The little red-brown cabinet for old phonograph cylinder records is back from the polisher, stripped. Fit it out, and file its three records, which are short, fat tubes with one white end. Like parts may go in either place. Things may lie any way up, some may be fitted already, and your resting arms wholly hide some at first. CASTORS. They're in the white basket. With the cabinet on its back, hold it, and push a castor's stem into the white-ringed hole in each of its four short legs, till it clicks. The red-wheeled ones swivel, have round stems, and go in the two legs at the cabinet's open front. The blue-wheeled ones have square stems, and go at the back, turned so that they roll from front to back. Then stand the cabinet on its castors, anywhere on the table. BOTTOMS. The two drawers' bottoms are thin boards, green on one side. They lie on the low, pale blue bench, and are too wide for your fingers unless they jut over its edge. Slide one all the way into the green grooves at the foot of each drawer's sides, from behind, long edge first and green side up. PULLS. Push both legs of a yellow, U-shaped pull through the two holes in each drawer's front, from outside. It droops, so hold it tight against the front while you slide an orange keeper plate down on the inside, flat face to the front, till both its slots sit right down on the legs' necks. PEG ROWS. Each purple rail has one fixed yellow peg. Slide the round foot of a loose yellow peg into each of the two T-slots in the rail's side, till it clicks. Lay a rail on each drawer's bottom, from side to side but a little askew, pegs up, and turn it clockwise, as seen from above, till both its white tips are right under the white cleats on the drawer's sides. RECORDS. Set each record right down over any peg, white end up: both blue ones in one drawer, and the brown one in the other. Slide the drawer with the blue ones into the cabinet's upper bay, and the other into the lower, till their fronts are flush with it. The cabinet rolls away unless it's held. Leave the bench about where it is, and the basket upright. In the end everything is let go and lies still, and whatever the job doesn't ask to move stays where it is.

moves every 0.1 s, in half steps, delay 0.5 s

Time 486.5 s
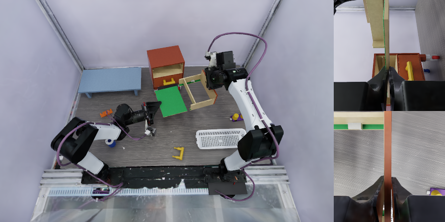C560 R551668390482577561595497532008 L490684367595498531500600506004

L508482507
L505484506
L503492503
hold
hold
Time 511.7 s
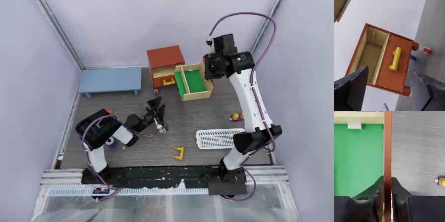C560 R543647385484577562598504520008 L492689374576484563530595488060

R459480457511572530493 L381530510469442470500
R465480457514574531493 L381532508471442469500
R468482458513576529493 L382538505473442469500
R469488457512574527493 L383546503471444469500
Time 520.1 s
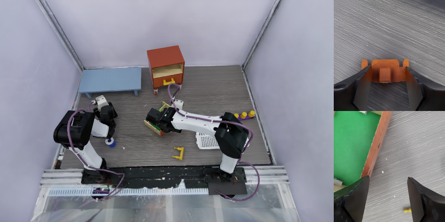C560 R508706353520577560596495474054 L403724385452539578587507550049

R474488468510436513500
R472488467510436513509
R474488466509436511507
R474490466509436511509
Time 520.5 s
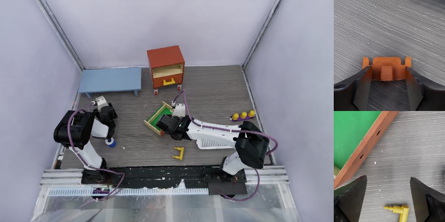C560 R512706348502575566600496502062 L403725384452540578587507549049

R476490462509434511500
R476492462508434512506
R479492463508434512500
R479492463508434514509
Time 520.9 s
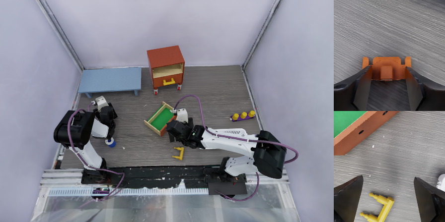C560 R515708343483575564595496530073 L403725384453540578587507549049

R481492463508434514508
R478490462507434515506
R476486461507434516500
R480488461507436515500
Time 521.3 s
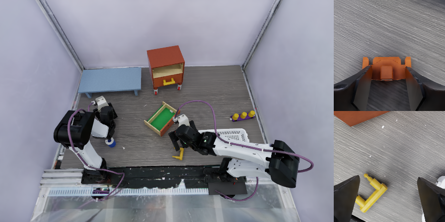C560 R517710336466575557583495556081 L403725384453540578587507549049

R484492459506440513500
R483492468505452511500
R484494470505456511500
R486494473504462509500
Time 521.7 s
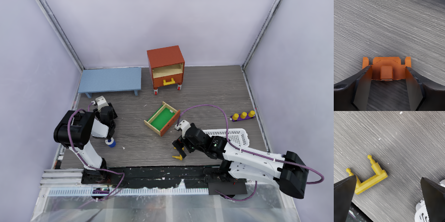C560 R520711331450574545564497576089 L403725384453540578587507549049

R488494474504464509500
R486490478505468511500
R486492480503466512500
R489492481503466512500
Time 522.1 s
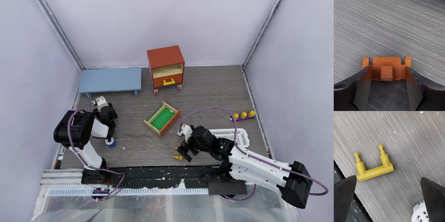C560 R521712327440572534546497589089 L403725384453540578587507549049

R489492481503466512500
R484488485503472512500
R481488487502478510500
R479488492502486510500
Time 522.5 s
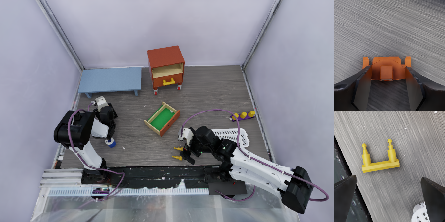C560 R522712324435572526533496594089 L403725384453540578587507549049

R480488496502490510500
R479486498502492510500
R480486500502492510500
R482488499502494510500
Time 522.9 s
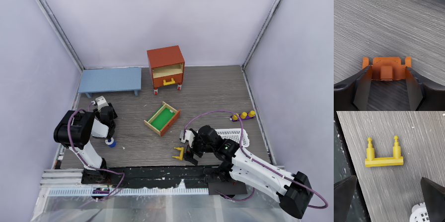C560 R523713323432571519523496597089 L403725384453540578587507549049

R484488503501496508500
R488492503502498505500
R493494503
R497496503
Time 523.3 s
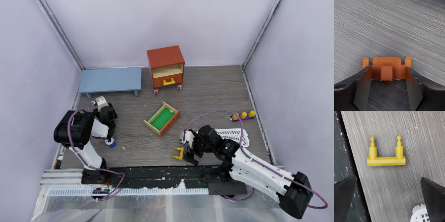C560 R522713322431570517521496598089 L403725384453540578587507549049

hold
hold
hold
R490506502501500502500 L500500500498500501460
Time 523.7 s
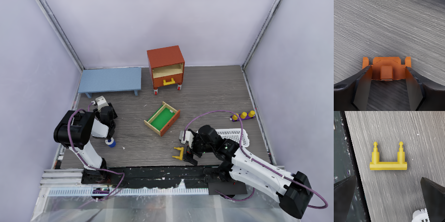C560 R521711322428568516519497598089 L403725384453540578587507549049

R483512506504500505500 L500500500498500501460
R472520511505500506500 L500500500498500501462
R469526514506502508500 L500500500498500501485
R472530517505504506500 L500500500500500500485
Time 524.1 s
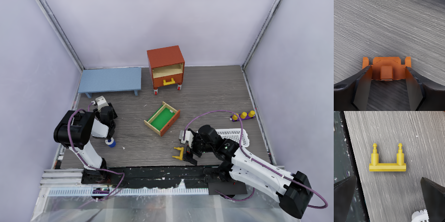C560 R520711322428568516519496598089 L403725384453540578587507549049

R477532517506506504500 L500500500498500501485
R482518515506506504500
R488516512506506504500
R492514512506506504500
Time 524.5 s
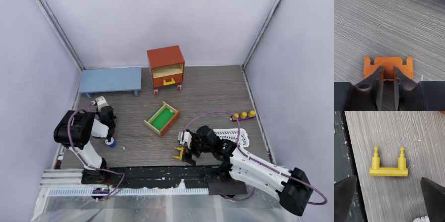C560 R518714322427566515516496599089 L403725384452540578587507549015

R496516511503506503500
R501516506502506499500
R502516505501506497500
R506518504501506497500
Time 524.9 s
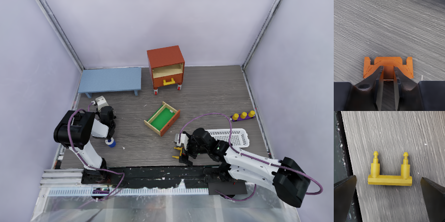C560 R515720322427567513515497599089 L403725384452540578587507549015

R509520500500506496500
R510518502500506496500
R506514504500506496500
R506510504501506497500
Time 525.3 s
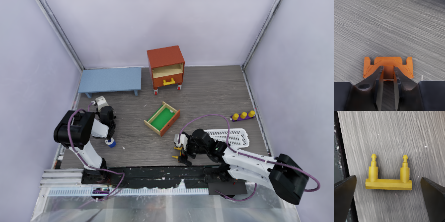C560 R514722323426566514515496599089 L403725384452540578587507549015

R504508505501506497500
R506506504501506497500
R504502505
R504502505
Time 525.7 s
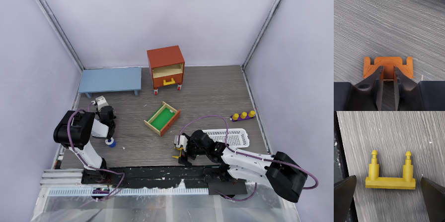C560 R515724322427567513515497599089 L403725384452541578587508549016

R504504505
R504502505
R503502503
hold
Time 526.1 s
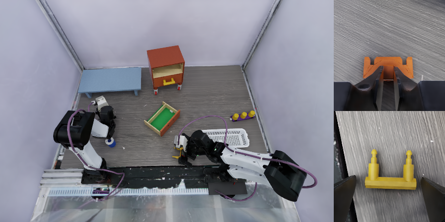C560 R515725322427567513515497599089 L403725384452541578587508549016

hold
hold
hold
hold
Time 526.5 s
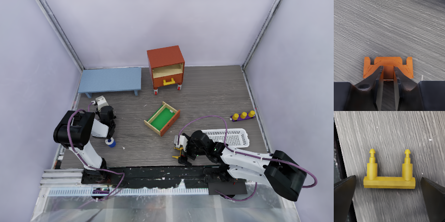C560 R515725322428568515517497598089 L403725384452541578587508549016

R500500500500500500460
R500500500500498500460
R500500500500498500460
R500500500500498500460
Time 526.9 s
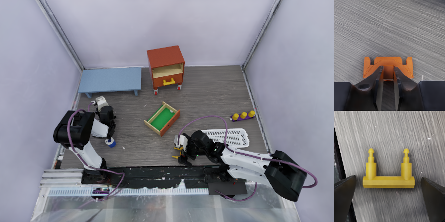C560 R516725322428568516518496598089 L403725384452541578587508549016

R500500500500498500460
R500500500500498500460
R506476495497500497490 L498484490493500499490
R511454491495500494490 L497470479486498498490
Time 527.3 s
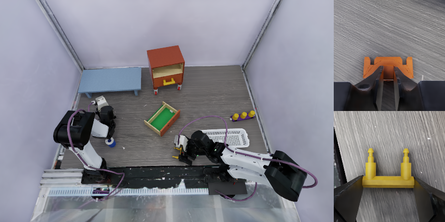C560 R516725323428568516518496598067 L403725384452541578587508549016

R507436515497510497490 L513462470477494493490
R498424545501518502490 L531458471474492486490
R501448546500520500490 L533476476476492485490
R507474563497530499490 L551500468470490478490
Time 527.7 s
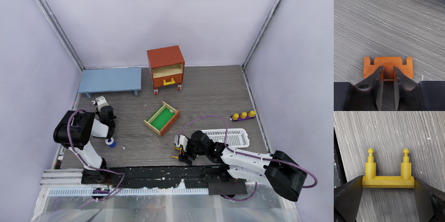C560 R516725322429568516518496598067 L403725384452541578587508549016

R507488574497536499490 L559514460465486472490
R506490576498536501490 L559510466470484472490
R499480595504542505490 L566496470473482470490
R492468604509544509490 L567496468471480469490
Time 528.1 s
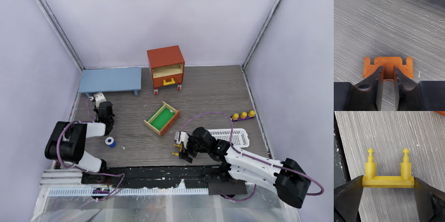C560 R515716325428566519521495598067 L404716382452547574586510550015

R488462600511540510490 L558500469472482473490
R487464594511536510490 L567502468467484471490
R489468586510532508490 L574510460458484471490
R489470569510526507490 L565514464464488474490
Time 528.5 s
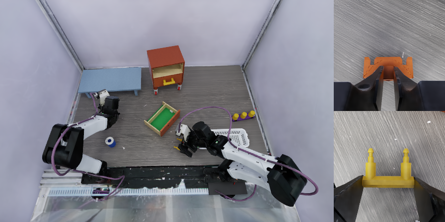C560 R519718332434571526535498594067 L413715380456562565586509551015

R485472564510522507490 L574508464463488471490
R483472558510518507490 L576508459460486470490
R482474552508514507490 L567506468466488474490
R479476547507512506490 L577502472467488471490
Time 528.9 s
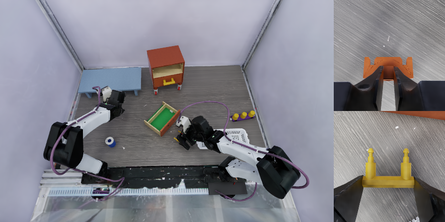C560 R519718342440571537550498587067 L422712378459573554583505555016

R476476544508510507490 L582502467464486468490
R478474539508508507490 L570502475468488473490
R480476538507508506490 L581500476466488469490
R481476535507508506490 L584500468462486469490
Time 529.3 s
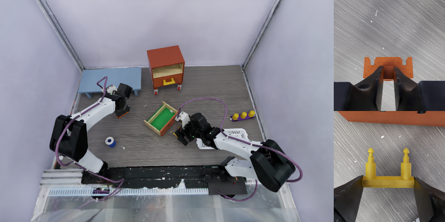C560 R518718348443571541556497583067 L432710377466585541582505558016

R482476532507508506490 L573500471465488472490
R483478530507506506490 L582498474464486470490
R486478526507506506490 L585498466462486469490
R486476526507504506490 L575498471466488474490
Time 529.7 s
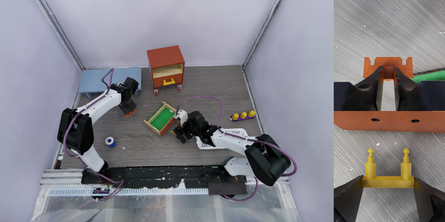C560 R517719351443571542558498581067 L442709376476592530580502560016

R485476524507504506490 L584496473464488470490
R487476524507504506490 L585494470460486470490
R489478520506504504490 L573494478466488474490
R495488513 L581496476463488473490
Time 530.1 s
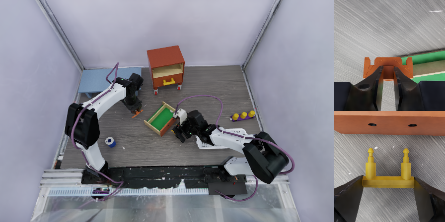C560 R516719352444571543559498581067 L452707375486598517578500563016

R498496505 L587494469460488470490
L574494475464488474490
L581496474463488473490
L585494470458488471490
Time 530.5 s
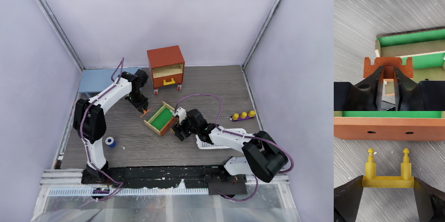C560 R515717354443569545559497580067 L463706375498600505575498566016

L572492474464488474490
L578496478466490474490
L573500476467490475490
L562498483470490478490
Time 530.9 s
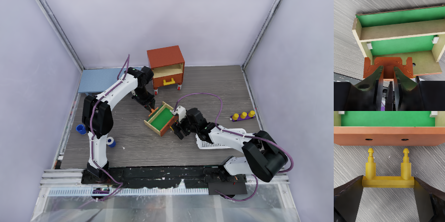C560 R514716355443568546561496579067 L473705375509599494573497568016

L552516483475492483490
L535528480479494488490
L529534482482494490490
L528536481485496491490
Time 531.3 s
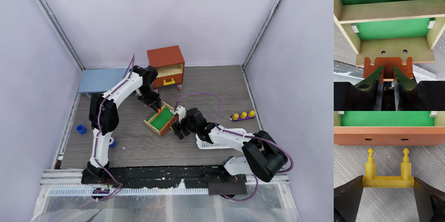C560 R514716355444568546561496579067 L482704374520597484571497570016

L528538479484496494490
L525538478485496496490
L523536479485496496490
L521538478485496496490
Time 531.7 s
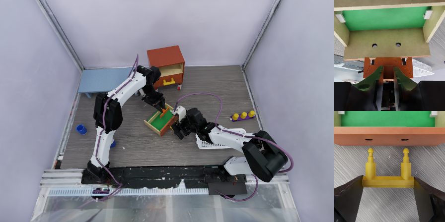C560 R514716355443568546561496579067 L488706374526594479570497572016

L521538478485496496490
L519534478485496496490
L517528479487496495490
L516524482487496495490
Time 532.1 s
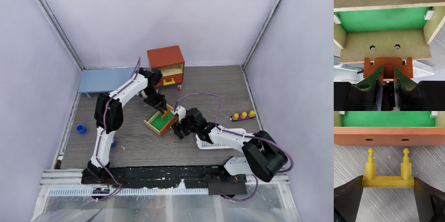C560 R514716355443568546561496580067 L490708373526594478570497571016

L512522483487494495490
L513516485487494495490
L512516483487496495490
L510512484488496497490
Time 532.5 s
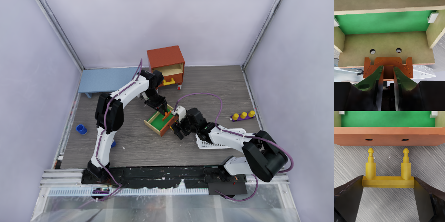C560 R514716355443568546561496580067 L491711372526594477570498571016

L508512488490498498490
L506508493494498501490
L501504497
hold
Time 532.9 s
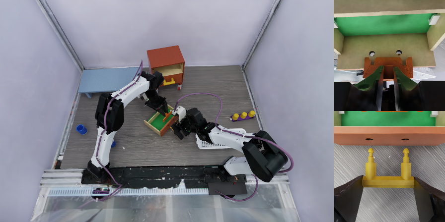C560 R514716355444568546561496580067 L491712371527593476569498572016

hold
L498496501
L498496501
L498496501
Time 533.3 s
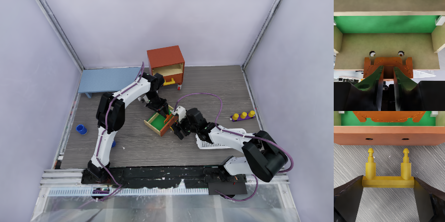C560 R514716355444569546561496580067 L493714369528592472568501573016

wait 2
L498496501
hold
R497500503 L502498499
R494498505 L505498496
R490498507 L507498492
R488498508 L508498488
R491500504 L505498491
R497502503 L500498496
L500496500
L498496501
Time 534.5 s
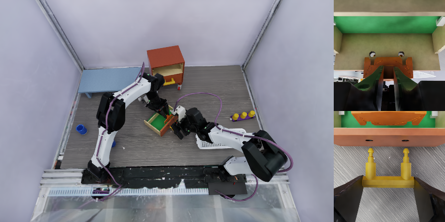C560 R514716355443568546560496580067 L493714369528592472568501573016

L498494501
L498494501
L499494503
L500492504
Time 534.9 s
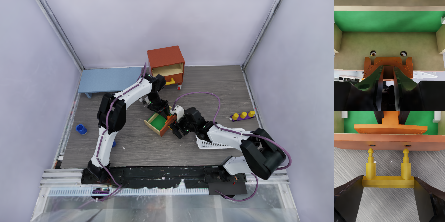C560 R512716356443569545559497580067 L494714367528592471569502573016

L500490504
L500488504
L499490503
L498496501
L498500501
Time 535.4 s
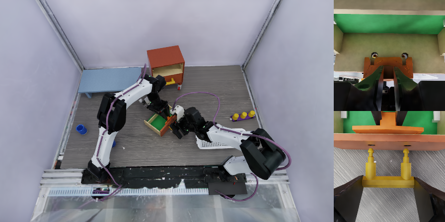C560 R512716356443569545560496580067 L494715367527592471568503573016

hold
hold
hold
hold
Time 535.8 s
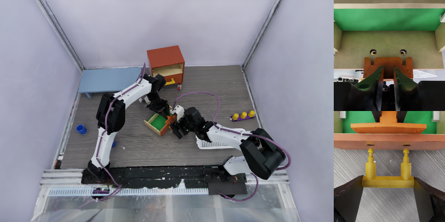C560 R513716356444569546560496580067 L494714367528592472568501573016

R500500500 L502504499496502495490
R497500503 L503506501493502490490
R495500504 L503508501494502492490
R492498506 L502508499492500493490
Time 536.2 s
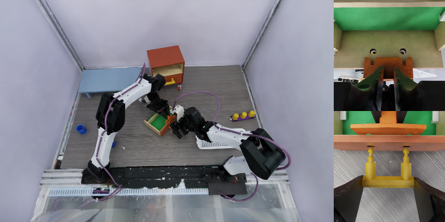C560 R512716356443568546560496580067 L494713367528592473568501573016

R491494509 L500510500493500494490
R489490509 L498510501494500496490
R487486510 L498510501494500496490
R487484510 L498510501494500496490
R485484511 L498510501494500496490
R485484511 L498510501496500495490
R487486510 L500510500
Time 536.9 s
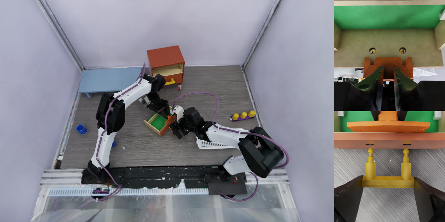C560 R513717356444570545560497580067 L494713367529591472568500573016

R488486508 L500510500
R488484508 L502508499
R488484508 L502508499
R488484508 L500506500
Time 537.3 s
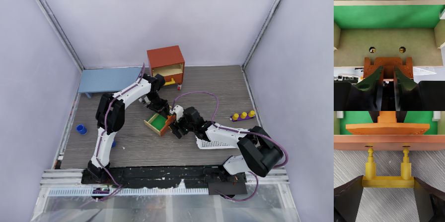C560 R512717357444570545561497579067 L494713367531591472568500573016

R488486508 L500504500
R489486505
R491488504
R491488504
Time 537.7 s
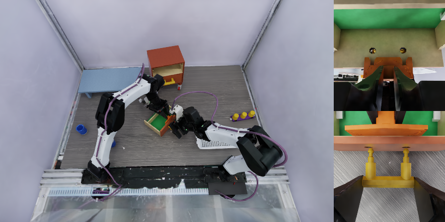C560 R512717357445570545561497579067 L494714367532590471568500573016

R493490503
R493490503
R494490505
R494490505
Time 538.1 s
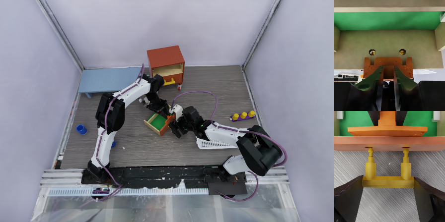C560 R512717357445570545561496579067 L494714368532590471568500573016

R494490505
R494490505
R495492504
R495492504
R495492504
R495492504
R495492504
R495492504
R495492504
R495494504
R497494503
R496496502
R498496501
R498496501
R498496501
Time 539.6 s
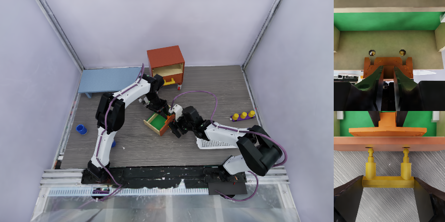C560 R511717357445570546561496579067 L494714368531590471568500573016

R498496501
R498496501
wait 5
R501498497
R503498497
R504498494
R508502490
R515516484495500494490
R517524484491500491490
R515524484491500491490
R512524488491500491490
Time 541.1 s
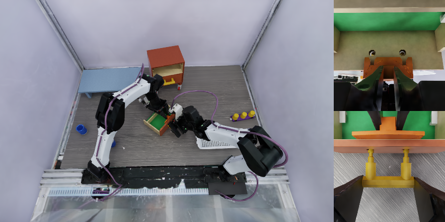C560 R510714358443567547561496579067 L493714368532590471568500573016

R510524489493500490490
R509524491493500490490
R507524492494500492490
R506524495494500492490
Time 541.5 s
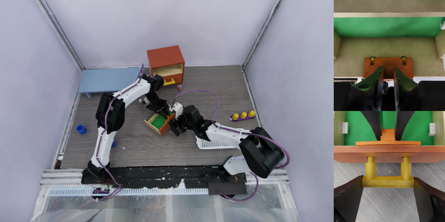C560 R510713359441565548561496579067 L494714368532590470568500573016

R505524496493500490490
R503526497491500491490
R503526497491500491490
R505526496493500490490
R506524495494500492490
R508524494494500492490
R506524495494500492490
R506524495494500492490
R508522494494500492490
R509520491494502492490
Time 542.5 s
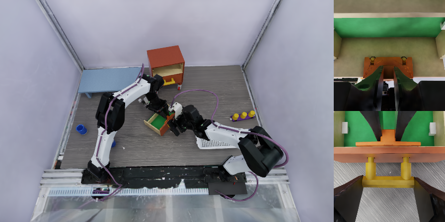C560 R509713359442566548561496579067 L493715368531590471568501573016

R513520490494502492490
R513520490495502494490 L500498504
R513520490495502494490 L498498505
R513520490495500494490 L498498505
R511518491495500494490 L500498504
R511518491495500494490 L500498504
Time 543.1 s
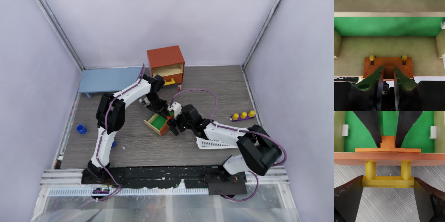C560 R508713359442566548561496579067 L494715367531590470568501573016

R511516491495500494490 L497500503
R511514491496500495490 L498500505
R509512491 L497500503
R507510492
R508510494
R506508495
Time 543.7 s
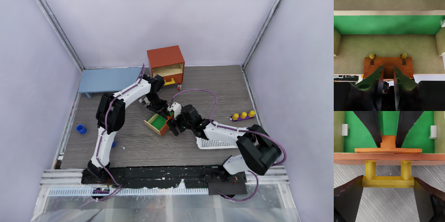C560 R508714359442566547561496579067 L494714367532590470568500573016

R505506496
hold
hold
L502502499
